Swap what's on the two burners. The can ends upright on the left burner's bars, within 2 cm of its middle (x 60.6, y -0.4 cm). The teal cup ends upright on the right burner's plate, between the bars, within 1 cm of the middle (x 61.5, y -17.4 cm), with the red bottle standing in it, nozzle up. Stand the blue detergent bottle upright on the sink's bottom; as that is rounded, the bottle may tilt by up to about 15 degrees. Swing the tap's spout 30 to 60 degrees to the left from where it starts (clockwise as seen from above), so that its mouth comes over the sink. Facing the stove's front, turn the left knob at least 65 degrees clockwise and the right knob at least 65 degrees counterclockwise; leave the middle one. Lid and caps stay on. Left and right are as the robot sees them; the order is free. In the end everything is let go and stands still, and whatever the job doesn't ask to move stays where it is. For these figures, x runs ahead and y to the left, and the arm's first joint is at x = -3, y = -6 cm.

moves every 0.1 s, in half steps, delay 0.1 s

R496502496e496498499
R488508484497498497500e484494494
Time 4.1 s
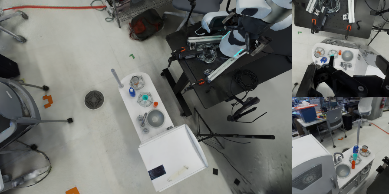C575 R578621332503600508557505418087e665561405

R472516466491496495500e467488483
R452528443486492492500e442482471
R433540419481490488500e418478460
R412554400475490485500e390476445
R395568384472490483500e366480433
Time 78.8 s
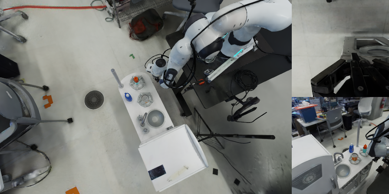C575 R520816377494599508540510409000e568653365

R488532484
R489528482
R489526482
R491520483
R491516486
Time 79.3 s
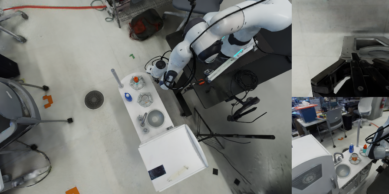C575 R519821375493599508541510409000e569658365

R491512489
R491508492
R491506492
R491506492
R493506493
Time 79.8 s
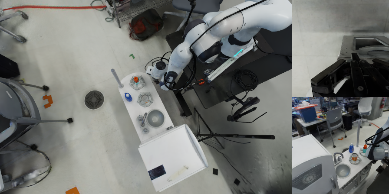C575 R519823374492599507541510409000e569660364

R495506493
R497508494
R497506497
R496504499
R496502499
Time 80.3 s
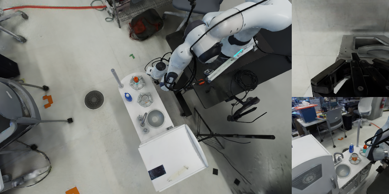C575 R519823373492599507540510409000e570661364

R496502499
R497502497
R497502497
hold
hold
hold
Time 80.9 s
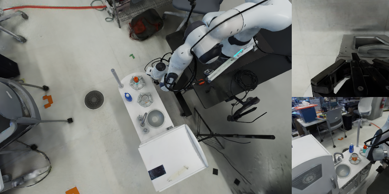C575 R518824373491599508540511409000e571662363

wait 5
R494500497
R488500495
R484500494
R483500492
R487500493
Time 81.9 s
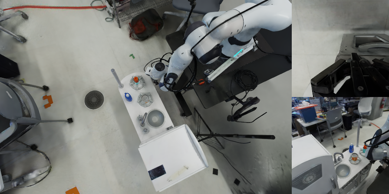C575 R516823373491599507540510409000e571662363

R491502495
R494500489
R496500483
R499498477
R500496473
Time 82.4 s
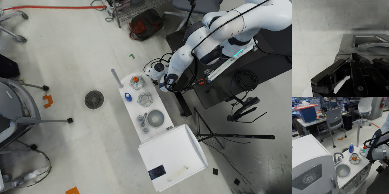C575 R516824372492599508540510409000e571662362

R502496472
R500496473
R500498476
R499500477
R498504482
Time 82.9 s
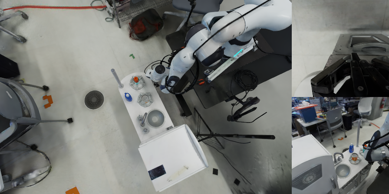C575 R518824368492599508540510409000e573663359

R495508485e503510500
R494514489e504516504
R494518492
R490520496
R490520499
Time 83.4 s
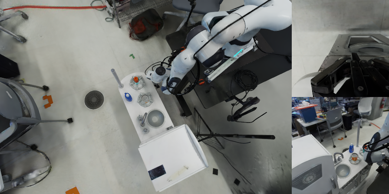C575 R519826366493599508539510408000e574664358

R489520503
R486520506
R493514510
R502510510
R513506509
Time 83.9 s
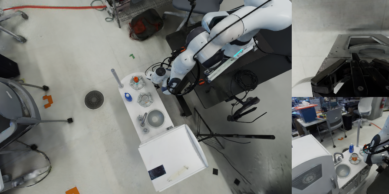C575 R519829366492599508539510408000e575667359

R524504506
R525502496
R523498483
R516464480
R511430483499496501500
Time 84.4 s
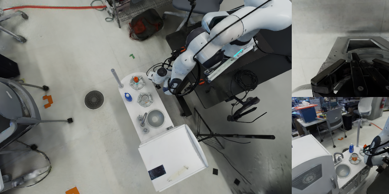C575 R522830366492599508539510408000e575667359

R513406477496496499500e463394507
R518392468491496498500
R532408445483496492500
R547432429475498488500
R542452443480496490500
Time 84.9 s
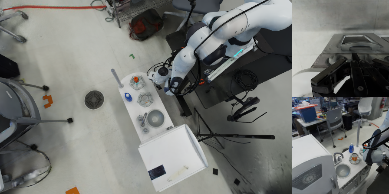C575 R523820359493600504538506408000e571657359

R541468440478494491500
R541476432476494491500
R545480416471494490500
R531478436479494494500
R527478435480494495500
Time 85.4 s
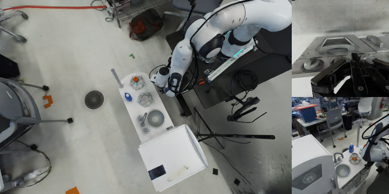C575 R531818346501599490537490408000e567652365

R526478437480492495500
R530480432480492495500
R523496445483492495500
R514510461486494498500
R508514477490494499500
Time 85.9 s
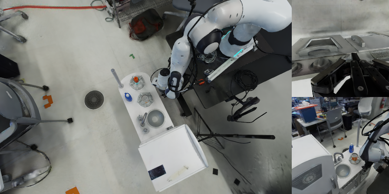C575 R536817336504598480537480409000e566653369

R498518487492494500500
R493520490493494502500
R488518492493494502500
R486516492493494502500
R487516493494494503500
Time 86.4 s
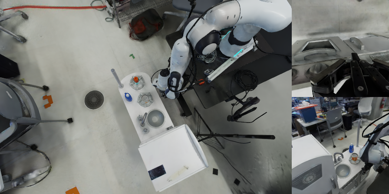C575 R537821335506597478536478410000e566656370

R487512493494494503500
R490508493494494503500
R490504493496494502500
R490500493496494502500
R490498493496494502500
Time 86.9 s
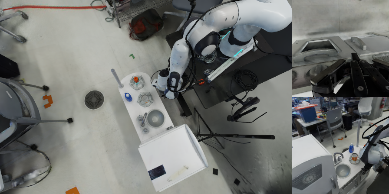C575 R536823335505597478536477410000e567659371

R491498495496492502500
R493500496496492502500
R493500499496494502500
R496502499
R497502497
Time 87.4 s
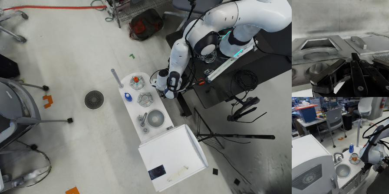C575 R535824335505597477539477411000e567660371

R498500493
R498498490
R498498490
R498496490
R500498494
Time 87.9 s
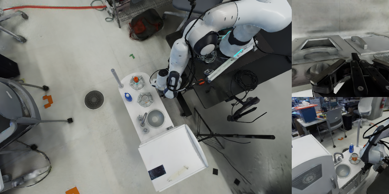C575 R535824335505597477539476411000e567660372

hold
hold
hold
hold
hold
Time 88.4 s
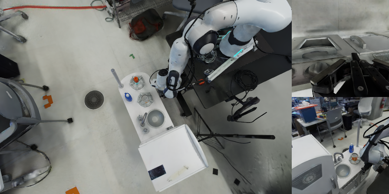C575 R535824335505597475539475411000e566660373

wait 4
R494500497
R487500493
R483500492
R481500491
R486502492
R490502493
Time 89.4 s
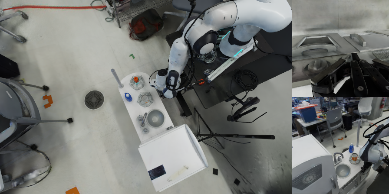C575 R533823334505597475539475412000e566660373

R487502502
R483500509
R481502515
R480502519
R478504521
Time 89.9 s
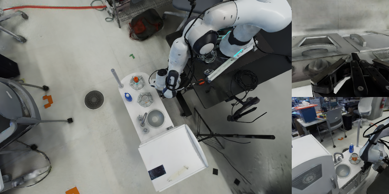C575 R533824334505597475539475412000e566660373

R478506521
R478510518
R479514516
R482518513
R483520509
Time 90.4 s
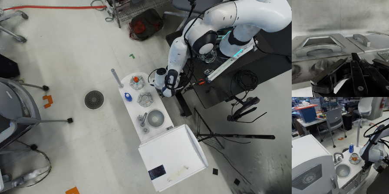C575 R532825337506597475539475411000e566661374

R486522503
R487522499
R488522495
R491520492
R494516486
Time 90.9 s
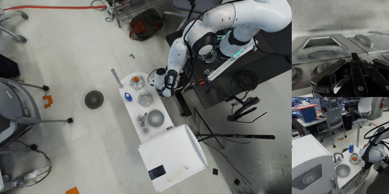C575 R531828338505597475539475411000e567664374

R495512482
R502508486
R509506490
R516504501
R522504512
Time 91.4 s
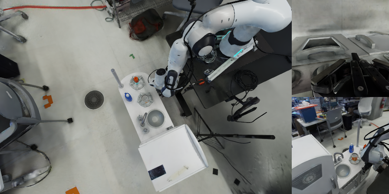C575 R531829338505597475539475411000e568666374

R515502525
R502500537e494494516
R493462531e484458515
R491426522
R494380503506502503514
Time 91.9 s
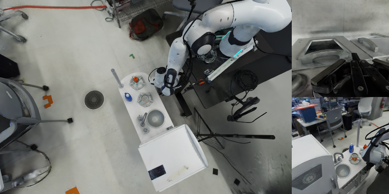C575 R532830342505597475540475412000e567665376

R500344489509502502508
R509322476511502502528
R518360487511500500520
R519358485513502501520
R515370489513504501526
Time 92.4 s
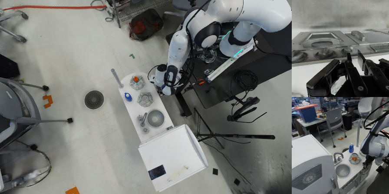C575 R530809338503597477541477412024e564646374

R517376494513504501517
R517408505513506501515
R515436514511506500508
R514462521508506500500
R511478524507506498500
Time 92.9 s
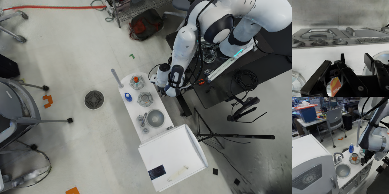C575 R531794333502598479542480412046e565631368

R508484521507506498500
R505484518506506500500
R502484510506506500500
R501486501
R501490499
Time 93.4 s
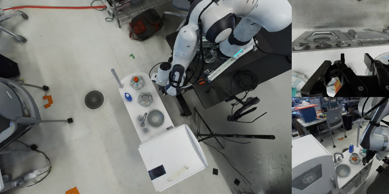C575 R532793336503598482540482410046e566629367

R503496497
hold
R500504503
R499504501
R500504500
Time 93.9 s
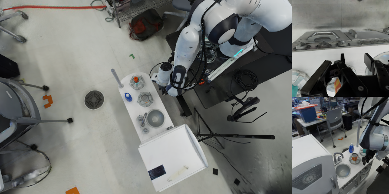C575 R532791336502599483540484410046e567627365

R500504497
R500504497
R500504497
R500504497
R500504497
R495502493497498500500e496506507
R485500481496494502500e496506507
R472494463493488505500e496508507
R455488440490482507500e497508506
R443482420489478509500e496510504
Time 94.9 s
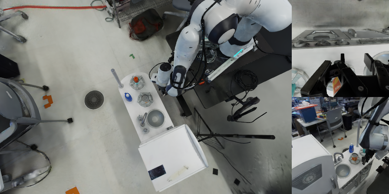C575 R531791334502598482543483411046e567627365

R435478405488472510500e497512503
R429472397489468512500e497514503
R428470393491466513500e497516500
R429468394494464516500e497520500
R432466397495464517500e497522500
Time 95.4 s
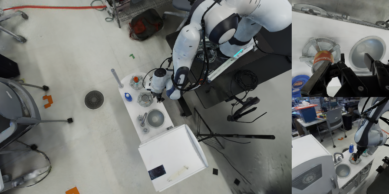C575 R519784317499597476561482423046e567627365

R435468402498464517500e497524497
R438470411501464517500e497524497
R442472422504466520500e498526496
R446474431504470520500e498526496
R452478440505474518500e498524496
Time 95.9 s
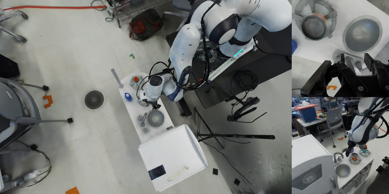C575 R508775301494597476579490439046e567628365

R460484449505478515500e498524496
R467490459503482514500e498524496
R475496468502488510500e498522496
R486504477502494507500e498520496
R494508480
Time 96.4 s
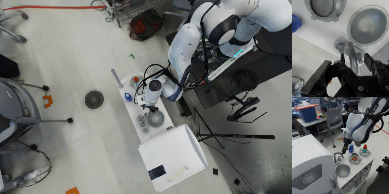C575 R501771295488597478586499449046e567629364

R496508483
R498508485
R498506485
R499506486
R498504490
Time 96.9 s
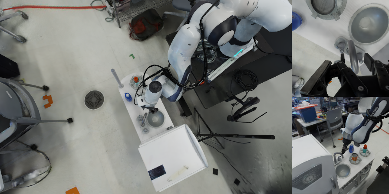C575 R501771294487597478586500450046e567630364

R500502494
hold
hold
hold
hold
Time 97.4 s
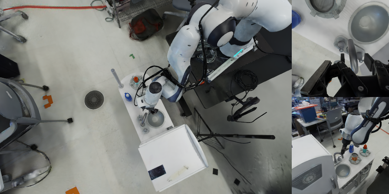C575 R501772293487597478587500450046e567632364

R498518493
R495538487
R492556482
R489566476
R491552481499502501490
R491534486499502501490
R495516490499506501481
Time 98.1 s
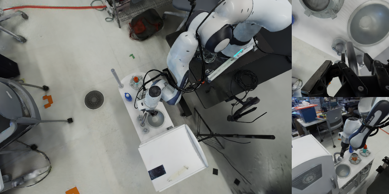C575 R501780290488597478587500450040e568639362

R498504493499512501489
R507500490499518501490
R514498488500524503500
R522498482500534503500
R529494478500542503500
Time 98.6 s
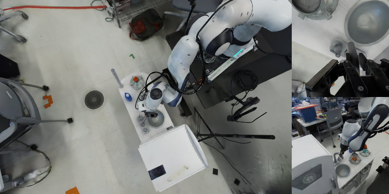C575 R502782288486597480582499442025e569641358

R533490473499548504500
R533486470499550504500
R525482479500544503500
R518480487500538503500
R506480500499528501500
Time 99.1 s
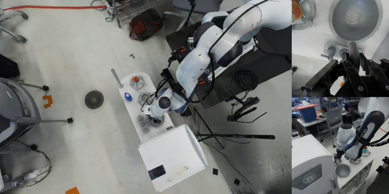C575 R509784280481597485563500422025e577641346

R499482510499520501500
R495486517499512501521
R495486520499508501521
R521464527499506501519
R548440533499504501510
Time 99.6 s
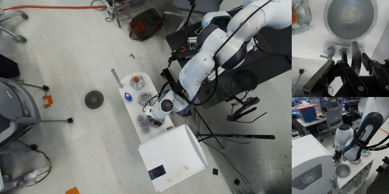C575 R509783279479597486555500417041e580640343

R550428543500506500500
R543424553500506500500
R509430573500510500500
R480440590499512501500
R466452593499512501500
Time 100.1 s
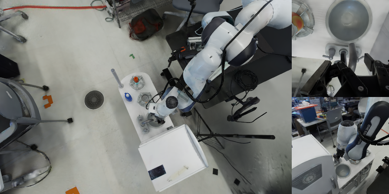C575 R513775283478597487554501416046e581630342

R454462594497512500500
R449468591497510500500
R446470589496508502500
R463476567
R463476561
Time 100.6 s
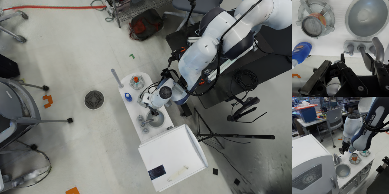C575 R503771297476596489547502412046e577625348

R460478561497502500500
R450476566496502499500
R461478554
R454480556496502499500
R449482559497502500500
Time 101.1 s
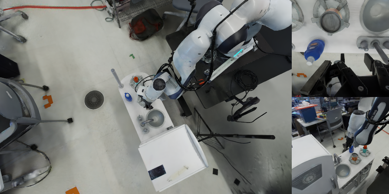C575 R494769308475596489544501410046e573624355

R440484565497502500500
R455486551
R451492553499502499500
R446498556499502499500
R436500561499504499500
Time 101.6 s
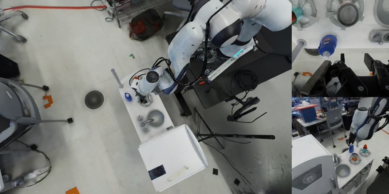C575 R484767318474596490540501408046e569625362

R448504547
R447512546497502500500
R446520540497502500500
R448524536
R452522532497502500500
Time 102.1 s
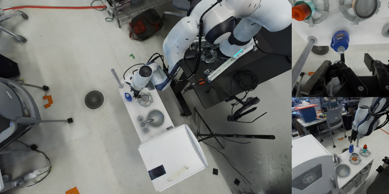C575 R475767327473596491536502407046e566628367

R461526521
R469530513
R475530504
R480530501
R482526502
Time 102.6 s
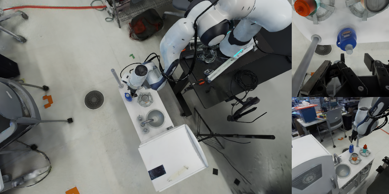C575 R469771330473596492535502406046e565634370

R482524505
R485516505
R487514505
R490514505
R492512506
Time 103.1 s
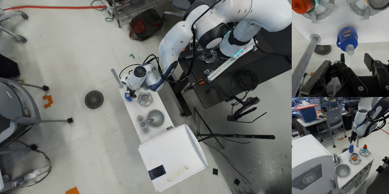C575 R467774329472596492535502406046e564639370

R493510505
R495508506
R495508506
R495506506
R496506507
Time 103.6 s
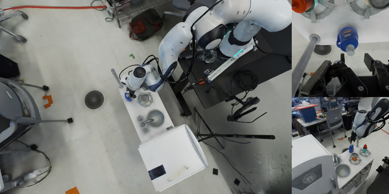C575 R467775329472596492535502406046e564641370

R497504506
R497504506
R497502506
R499502504
hold
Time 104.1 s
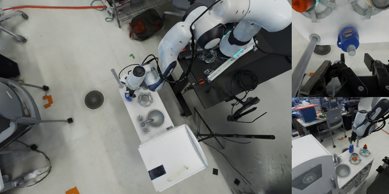C575 R466776330473596491536501407046e564642371

hold
hold
hold
hold
hold
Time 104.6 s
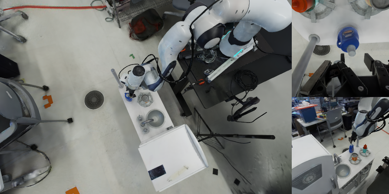C575 R466776330473596490536500407046e564642371

hold
R494520500
R489540498
R484554496
R480562492
R481552491
R481538491
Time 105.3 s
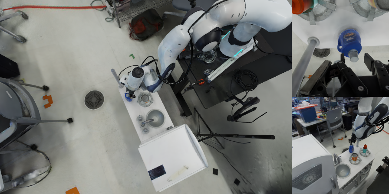C575 R466783330474596490536500407046e565649371

R483522492
R486510492
R488504492
R493502493
R494502495499500501460
